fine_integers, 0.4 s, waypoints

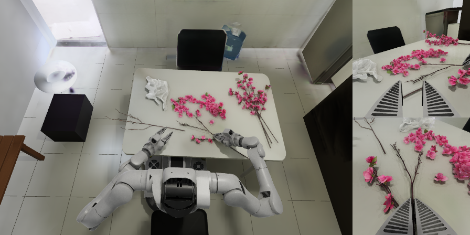R 428 -271 25, 46 52 -72, 81 -58 10, 4. L 405 69 126, 78 -51 -36, -58 -81 -11, 45. Camera -183 28 1367, 49 -1 -87, 3 -100 2
42813,-27061,2459,-23690,-12750,-10281,386,40479,6857,12556,22577,-8142,16006,4458

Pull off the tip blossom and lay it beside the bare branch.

42790,-27079,2464,-23690,-12746,-10282,0,40608,-4172,10016,19372,-12253,12956,4531
